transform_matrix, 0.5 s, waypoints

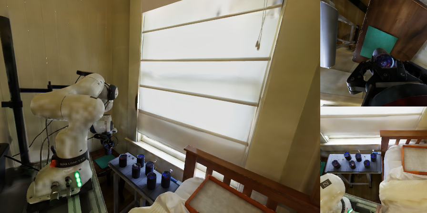R 280 566 -153, 2 2 -100, -58 82 1, 62. Camera -13 -613 556, 59 78 -22, 81 -58 7
matrix: -0.817 -0.576 0.017 0.280 -0.576 0.817 0.022 0.566 -0.027 0.008 -1.000 -0.153; gripper: 0.062

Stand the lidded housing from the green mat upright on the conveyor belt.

matrix: -0.823 -0.568 -0.004 0.331 -0.568 0.823 0.000 0.450 0.003 0.002 -1.000 -0.061; gripper: 0.021
